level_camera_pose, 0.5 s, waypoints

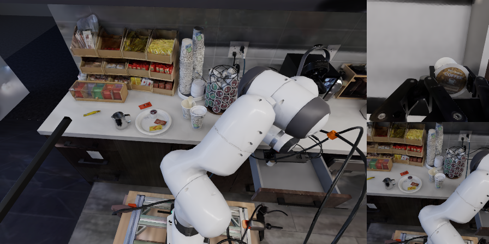R 491 893 515, 2 100 -1, -100 2 6, 45. Camera 852, 0 74 67, 100 0 0
R623723379502600499400502506045

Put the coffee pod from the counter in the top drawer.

R631739380500600500400500508004
